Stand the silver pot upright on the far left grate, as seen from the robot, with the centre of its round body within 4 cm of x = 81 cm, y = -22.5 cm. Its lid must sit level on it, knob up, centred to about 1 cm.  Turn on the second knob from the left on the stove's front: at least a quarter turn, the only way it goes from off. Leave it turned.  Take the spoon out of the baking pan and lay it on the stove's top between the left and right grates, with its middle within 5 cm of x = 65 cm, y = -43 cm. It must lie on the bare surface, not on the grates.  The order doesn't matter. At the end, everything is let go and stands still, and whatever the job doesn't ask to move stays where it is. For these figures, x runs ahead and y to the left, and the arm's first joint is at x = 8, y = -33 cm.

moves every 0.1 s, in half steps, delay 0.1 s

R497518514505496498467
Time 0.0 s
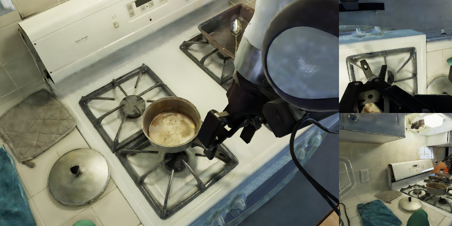C558 R524628307482595474417471451088e614540237

R496536526508492497467
R490576556516482491469
R485608580525474486479
R481632596528468483488
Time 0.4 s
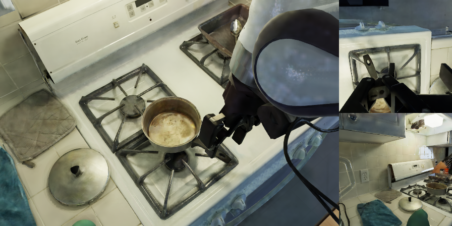C558 R523633311484596479419475447063e611539239

R478644603531464482500
R478632597526466483500
R479618589524470484500
R483586569518476488500
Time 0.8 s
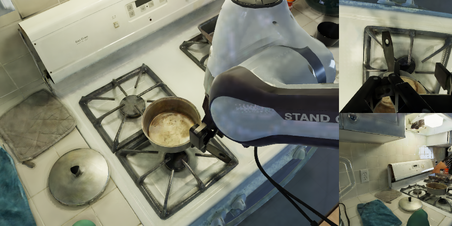C558 R521656326496600494428493431055e599537252

R486558557514482493500
R489526539509488495500
R492506529505492498500
R496496520504494500500
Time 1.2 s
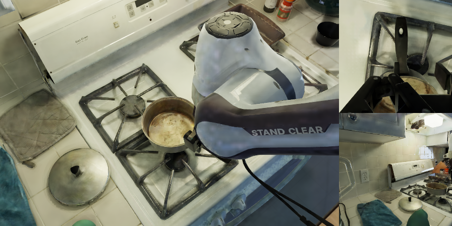C558 R520664331500600498433499426055e592538259

R498492516
R498492514
R499494513
R500494511
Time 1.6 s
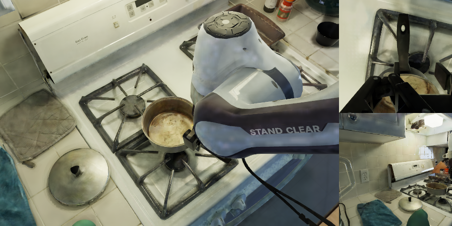C558 R519663332500600499434499425055e592538259

R499496508
R499498504
hold
hold
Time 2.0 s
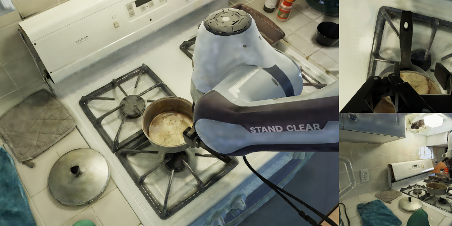C558 R519663333499600500434500425055e591538260

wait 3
R505524504
R511548511498496499500
R512576513
R514598512
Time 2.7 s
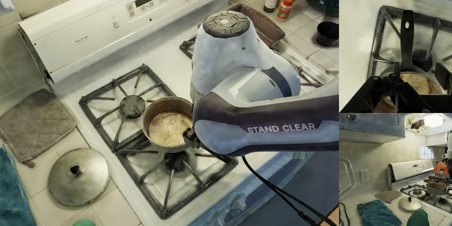C558 R519667334500600500435500424055e589539262

R512594507
R510582502
R506550500
R506524500
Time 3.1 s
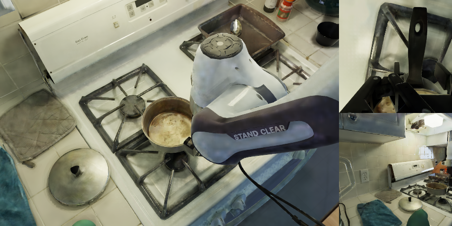C558 R520680335500600499436499423055e584540269

R506506500
R506496500
R506496500
R507496499
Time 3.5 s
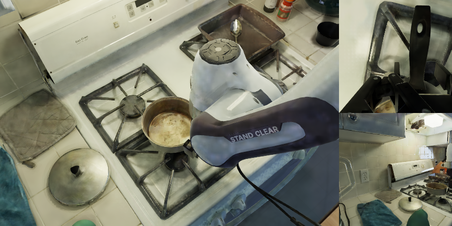C558 R520681336500600499436499423055e583541270

R506496496
R504496495
R503496493
R500496494
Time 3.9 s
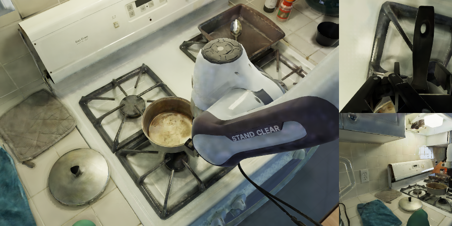C558 R521681336500600499436499423055e583541270

R500498494
hold
hold
hold
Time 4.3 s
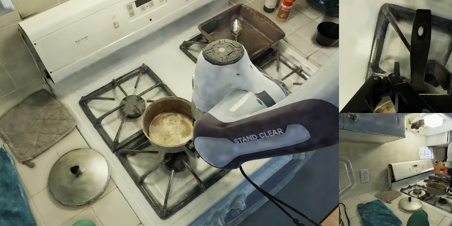C558 R521680335500600499436499423055e584541269

hold
hold
R499500502500500500460
R499500502500500500460
R499500502500500500460
